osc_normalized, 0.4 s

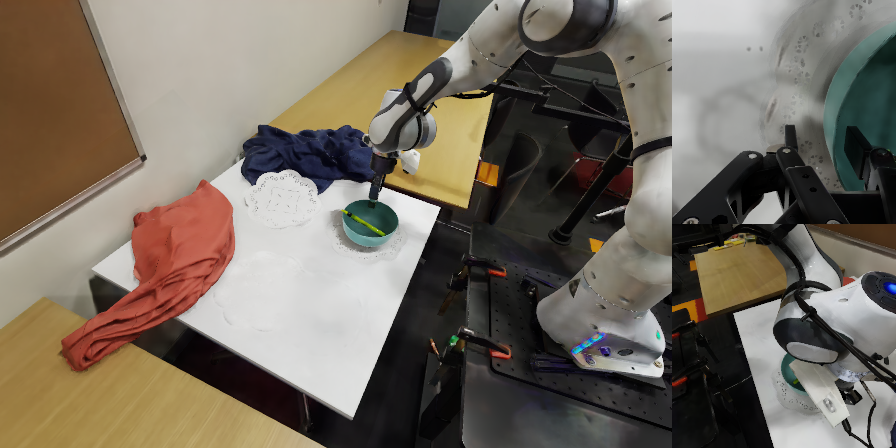R 489 -342 61, 2 16 -99, -1 99 16, 41. Camera 401 503 739, 17 -71 -69, -95 -30 8

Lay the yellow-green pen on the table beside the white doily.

[0.006, 0.426, 0.050, -0.313, -0.344, -0.010, 0.09]
